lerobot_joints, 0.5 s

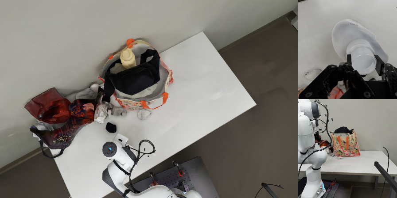R joints 18 -12 8 -127 1 114 32, 436 210 293, 0 0 -100, 14 99 0, 46. Camera 347 59 1599, 24 -10 -97, -39 -92 0
{"j1.pos": 17.8, "j2.pos": -12.0, "j3.pos": 7.6, "j4.pos": -126.8, "j5.pos": 1.2, "j6.pos": 114.3, "j7.pos": 31.9, "grip.pos": 52}

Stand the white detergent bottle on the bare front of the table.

{"j1.pos": 22.6, "j2.pos": -12.2, "j3.pos": 3.1, "j4.pos": -127.2, "j5.pos": -0.2, "j6.pos": 114.7, "j7.pos": -35.0, "grip.pos": 6}
